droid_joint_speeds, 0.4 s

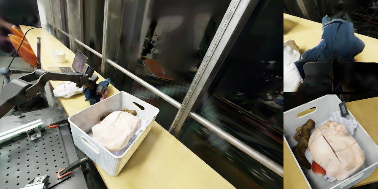R joints 35 151 130 -17 0 1, 565 392 72, 64 45 -62, 56 -83 -2, 1. Camera 292 -401 545, 61 63 -48, 78 -58 22

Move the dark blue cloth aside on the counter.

[0.01, -0.25, -0.15, -0.05, 0.01, -0.01, 1.00]
